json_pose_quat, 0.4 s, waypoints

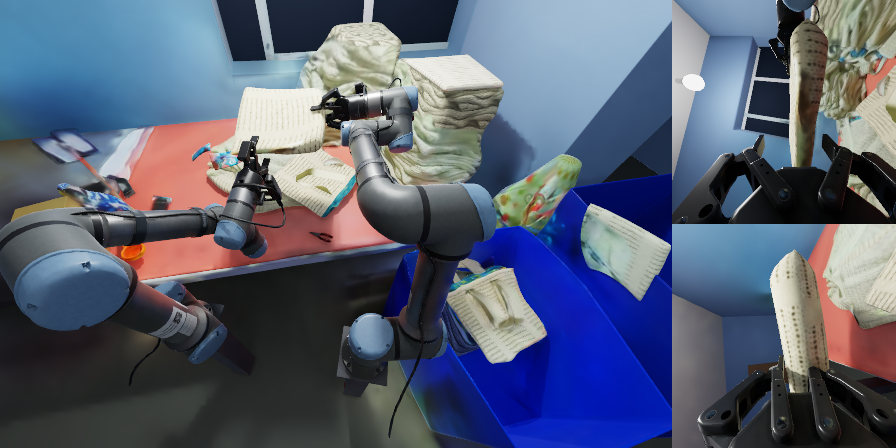R 576 -43 524, -8 98 -20, 3 -20 -98, 30. L 406 87 494, 98 2 19, 19 -11 -98, 87. Camera -233 -245 980, 62 10 -78, 16 -99 0
{"right": {"position": [0.576, -0.043, 0.524], "rotation": [0.633, -0.773, -0.036, 0.024], "gripper": 0.030}, "left": {"position": [0.406, 0.087, 0.494], "rotation": [0.519, -0.479, 0.419, -0.570], "gripper": 0.087}}

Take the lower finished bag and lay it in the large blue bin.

{"right": {"position": [0.553, -0.100, 0.583], "rotation": [0.628, -0.777, -0.026, 0.015], "gripper": 0.000}, "left": {"position": [0.369, 0.122, 0.552], "rotation": [0.502, -0.550, 0.431, -0.509], "gripper": 0.088}}
